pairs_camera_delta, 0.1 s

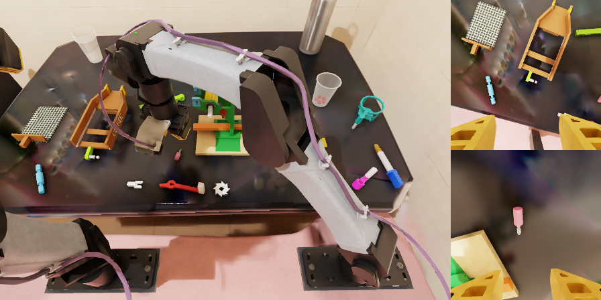R -131 -40 595, 1 52 86, -96 -23 15, 32. L -363 -128 380, -13 15 98, 96 -24 16, 43. Camera 547, 0 -57 -82

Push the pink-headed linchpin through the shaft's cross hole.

R: position x=+5 y=+18 z=+15 rotation rx=-3.6 ry=-0.6 rz=-0.3 grip=+1 | L: grip=+1
